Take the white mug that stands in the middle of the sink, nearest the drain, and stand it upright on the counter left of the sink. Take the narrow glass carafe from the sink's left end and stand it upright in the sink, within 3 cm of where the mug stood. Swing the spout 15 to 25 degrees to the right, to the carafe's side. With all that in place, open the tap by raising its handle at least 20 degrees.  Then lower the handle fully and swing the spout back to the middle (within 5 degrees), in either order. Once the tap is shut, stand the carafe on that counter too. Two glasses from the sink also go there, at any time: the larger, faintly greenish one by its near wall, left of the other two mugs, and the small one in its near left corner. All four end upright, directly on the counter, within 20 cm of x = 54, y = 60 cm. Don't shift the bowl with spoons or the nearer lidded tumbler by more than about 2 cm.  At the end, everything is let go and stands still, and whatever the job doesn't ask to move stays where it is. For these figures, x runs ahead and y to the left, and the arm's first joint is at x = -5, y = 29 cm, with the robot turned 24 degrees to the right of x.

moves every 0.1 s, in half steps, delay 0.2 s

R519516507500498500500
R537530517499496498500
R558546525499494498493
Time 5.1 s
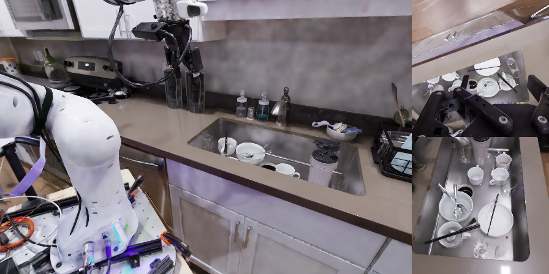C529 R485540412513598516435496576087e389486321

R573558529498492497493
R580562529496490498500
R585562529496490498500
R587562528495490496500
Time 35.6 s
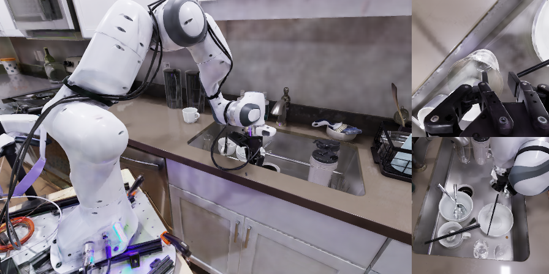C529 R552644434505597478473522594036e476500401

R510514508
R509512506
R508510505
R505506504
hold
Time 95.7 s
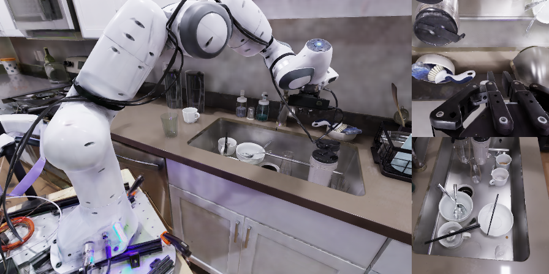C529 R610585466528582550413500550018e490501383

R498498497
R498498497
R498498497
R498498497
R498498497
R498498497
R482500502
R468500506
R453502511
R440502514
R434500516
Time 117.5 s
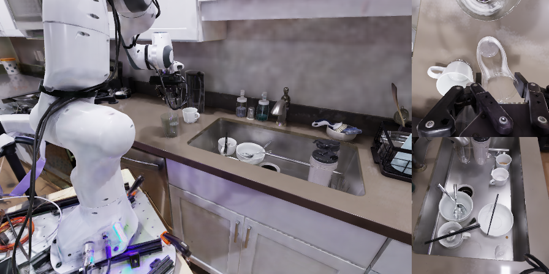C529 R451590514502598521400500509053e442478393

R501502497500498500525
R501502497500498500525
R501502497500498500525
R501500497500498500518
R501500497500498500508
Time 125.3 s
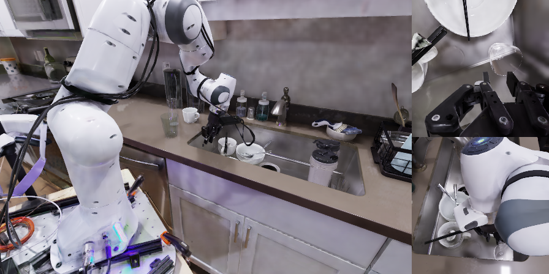C529 R500632479473596499430480432032e472494399

R478574495
R476590499
R479590501
R483580504
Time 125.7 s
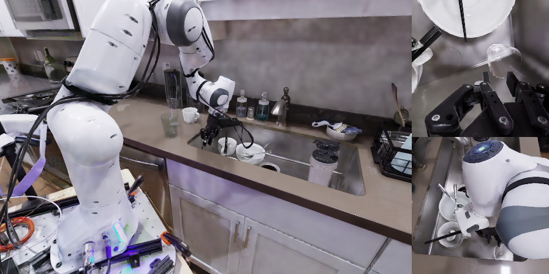C529 R497637478472596497430478432032e473497401

R489566505
R493554504
R497544507
R499536506
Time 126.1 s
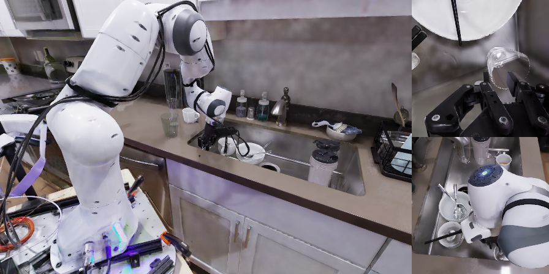C529 R494647478472596497431478432032e475501404

R500528507
R501526509
R501526509
R501528509
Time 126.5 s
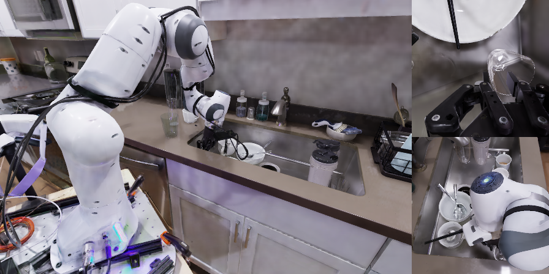C529 R493651478472596497431478432032e475503405

R500530507
R501528509
R503522508
R505518508
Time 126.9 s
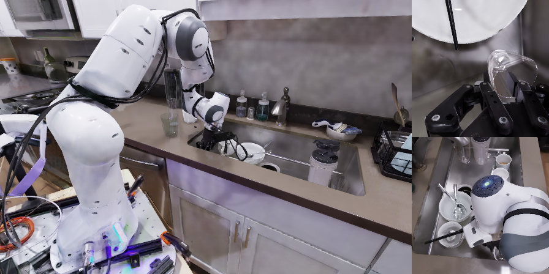C529 R492653477472596497431478432032e476504406

R506514510
R506512510
R506512510
R504510507
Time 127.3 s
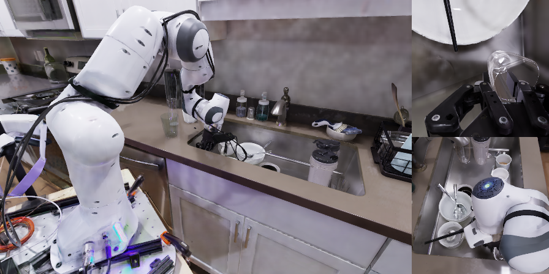C529 R493654478472596497430478432032e476505406

R503508505
R501504502
hold
hold
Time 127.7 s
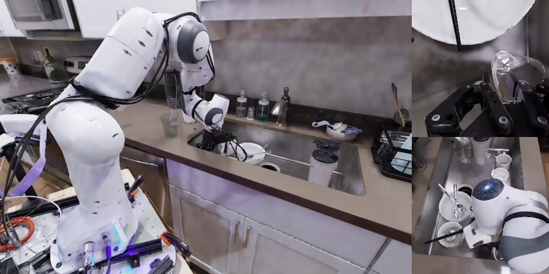C529 R493655479473596498430479432032e476506406

R500498500500498500467
R500498500500498500467
R499498498500498500471
R499498498500500500481
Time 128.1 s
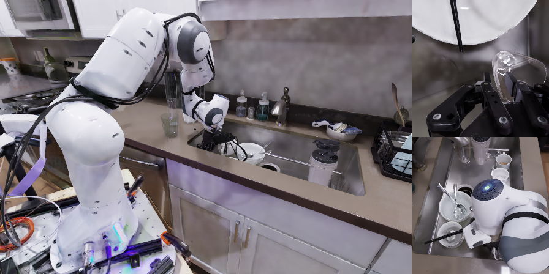C529 R493655479473596498430480431019e476506407

R499498498500500500490
R497498499501500502495
R497498499501500502495
R497498499501500502495
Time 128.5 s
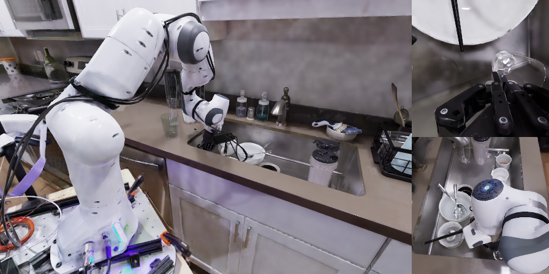C529 R493655479473596498430480431005e476506407

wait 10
R501484497
R506468494
R509442492
R511416488
R509386485
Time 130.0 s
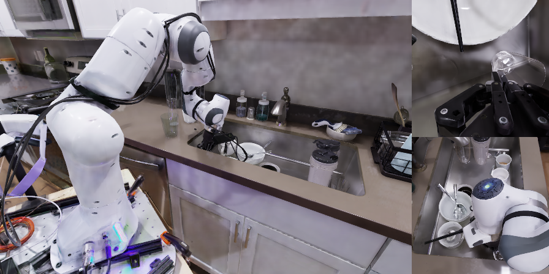C529 R494654479473596499430480432005e476505405

R505364482
R503350482
R497346481
R494348480
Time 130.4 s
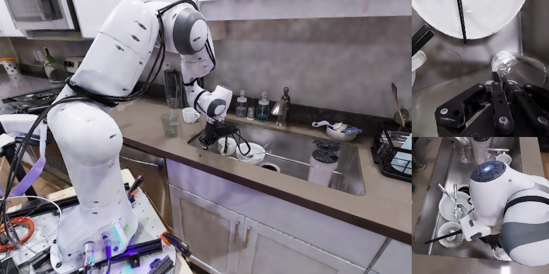C529 R496639479473596500430480432005e473497400

R493350481
R493356481
R494362483
R494386483
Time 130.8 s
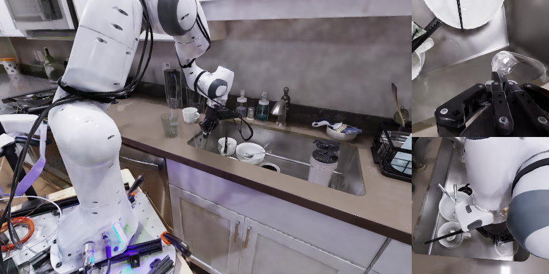C529 R497619479473596500430480431005e467487393

R493408485
R494442487
R495466489
R495482489
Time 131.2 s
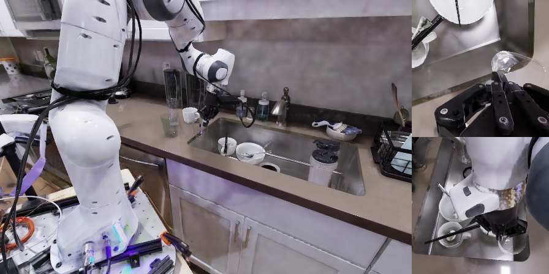C529 R496605478473596500431481430005e462482389

R496488490
R497488492
R498486494
R497486495
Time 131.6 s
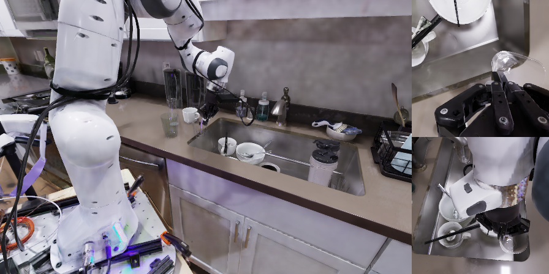C529 R496604478473596499431480431005e461481388

R498488497
R499492498
hold
hold
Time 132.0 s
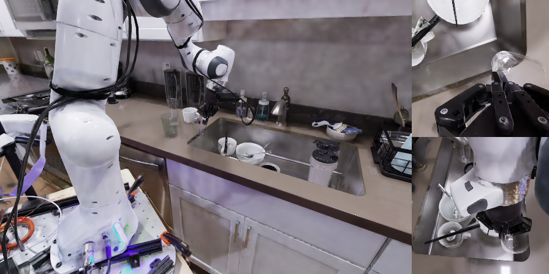C529 R496603477473596499431480431005e461480387

hold
hold
hold
hold
hold
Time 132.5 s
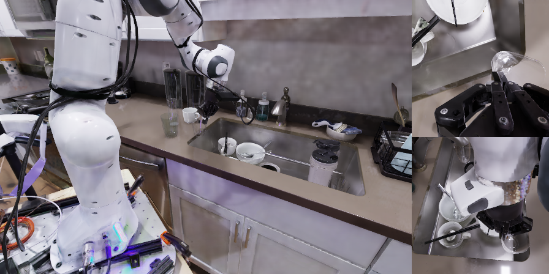C529 R496603477473596499431479431005e461480387

hold
R496496517499508498495
R492490531499516498495
R484482557498530497495
R478476581498538497495
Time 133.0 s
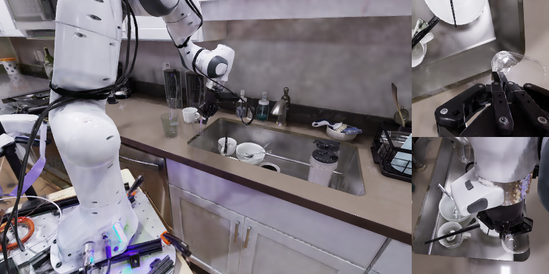C529 R495602477473596499428479434005e460480387

R469478593498546497495
R462484600498548497495
R457498601499550498495
R454508598501552497495
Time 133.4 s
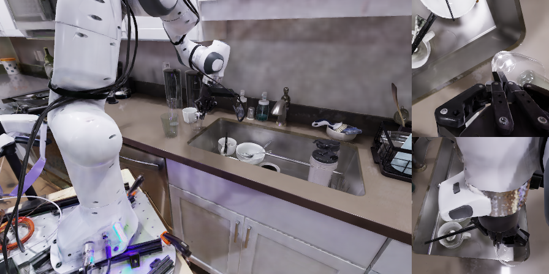C529 R490598486474597502416479451005e459480389

R456522592501548497495
R462530581500544500495
R470532569500534500495
R487540551502522499495
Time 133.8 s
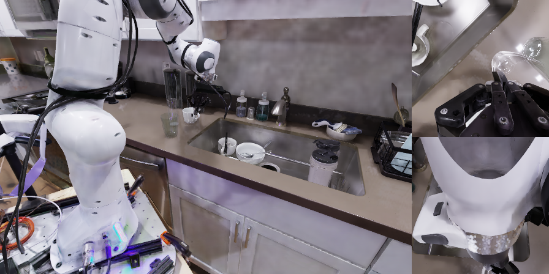C529 R482598497476597507406479473005e457482392

R502542537502512499495
R510542527502506499495
R512540523
R511534524
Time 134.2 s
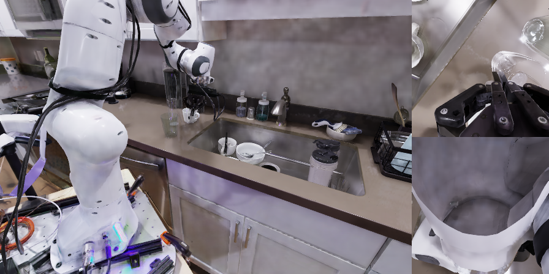C529 R479603501476597509404478482005e457484395

R508526523
R508524523
R507526522
R507528522
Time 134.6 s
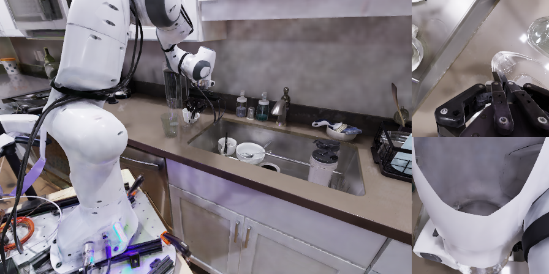C529 R479606501476597509404477482005e459485397

R507526522
R506522520
R507516519
R507512519
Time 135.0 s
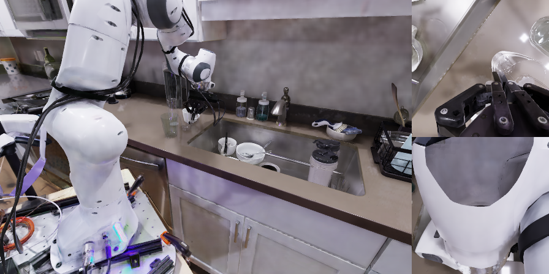C529 R479608501476597509404477483005e459486398

R507510519
R507510519
R506510517
R506508513
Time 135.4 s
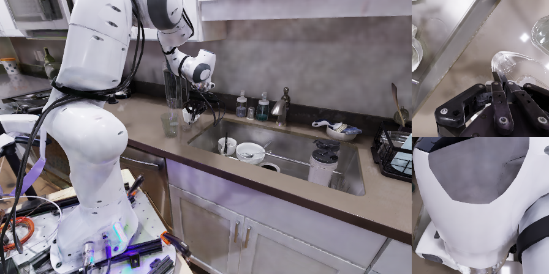C529 R480608502476597509404478483005e459486398

R504506507
R504502502
hold
R501502497
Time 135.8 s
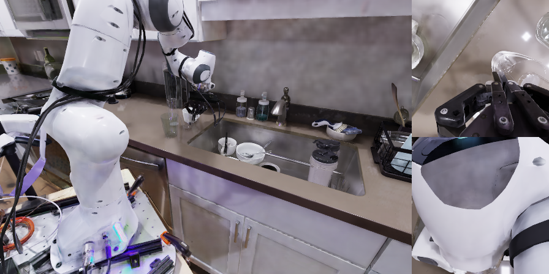C529 R480609504477597510404479482005e459487400

R500502496
R500502496
R500502496
R500502496
R500502496
R500502496
R500502496
R500502496500500500525
R500502496500500500525
R500502496500500500523
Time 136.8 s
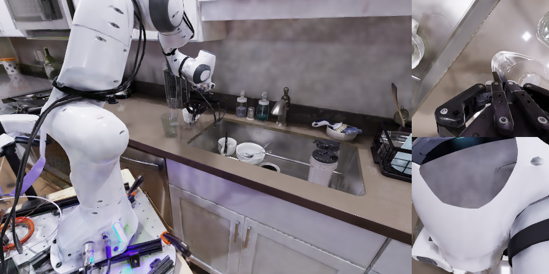C529 R480609504477597510404479482006e459487400

R501500497500500500514
R502498499500500500505
hold
hold
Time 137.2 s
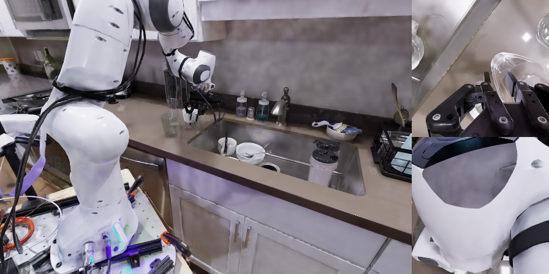C529 R480610504477597510404479482030e459487399

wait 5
R506472498
R511448495
R514414477500500500508
R511388455498500501508
R501384419498500501526
R486392388499498503521
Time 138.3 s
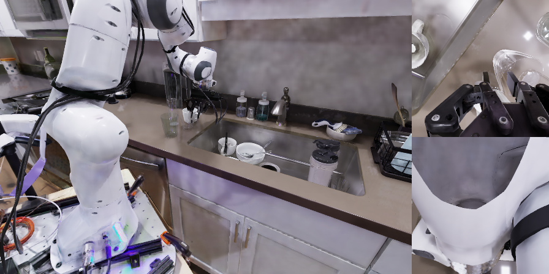C529 R484602503478597511403480483038e457484396

R473406368498498504537
R464416357499498506527
R464430376500498504527
R465444397500498504518
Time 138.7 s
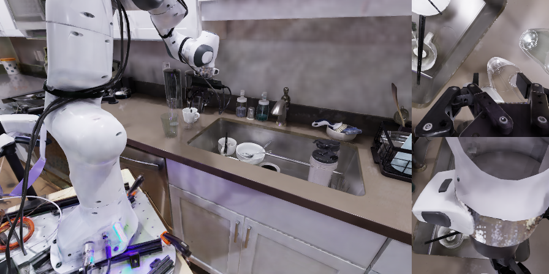C529 R485588489479597510403481483069e451476384

R469464429500498504509
R475480457
R481492477
R483496487502500506500
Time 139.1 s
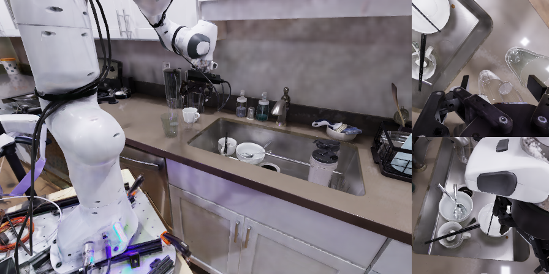C529 R483581478480598509403482483087e443471375

R486496492502500506500
R487494494502500506500
R490494495
R492494495
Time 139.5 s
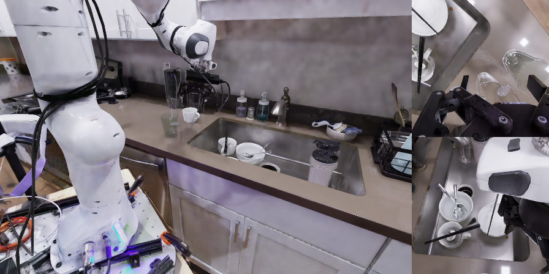C529 R481581477479597509403480483087e442470374

R495496496
R496498498
hold
hold
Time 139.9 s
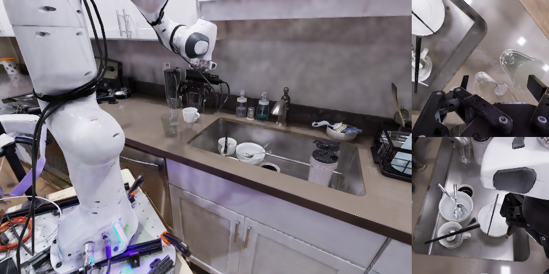C529 R481581476477597510404479483087e442470373

hold
hold
hold
hold
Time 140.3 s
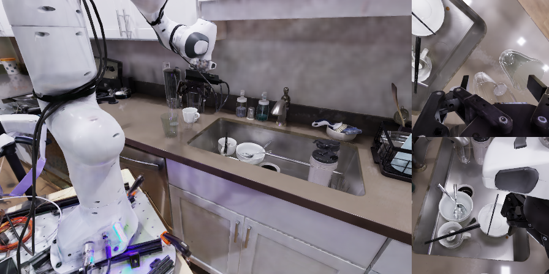C529 R480581476477597510404479483087e441470373

hold
hold
hold
hold
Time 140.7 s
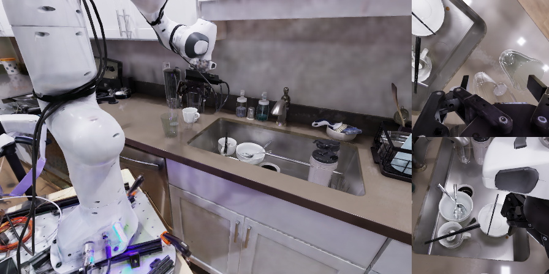C529 R480581476477597510404479483087e441470373

hold
hold
hold
hold
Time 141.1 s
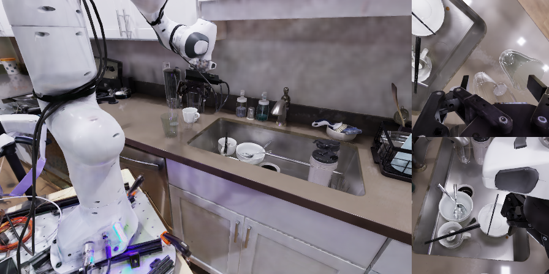C529 R480581476477597510404479483087e441470373

done
